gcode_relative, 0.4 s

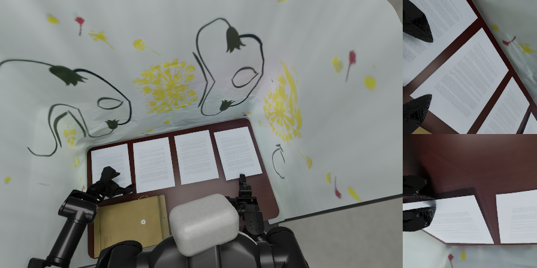R 370 -230 17, 78 -6 -62, 62 -4 79, 13. L 393 373 75, 48 -38 -79, -62 -78 0, 92. Camera 70 -3 1301, 41 -2 -91, -8 -100 -1

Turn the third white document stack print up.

T1 G91 G1 X16.2 Y5.2 Z0.4 A0.0 B0.2 C-0.5 S9.5
T2 G91 G1 X0.0 Y0.0 Z0.0 A0.0 B0.0 C0.0 S92.4
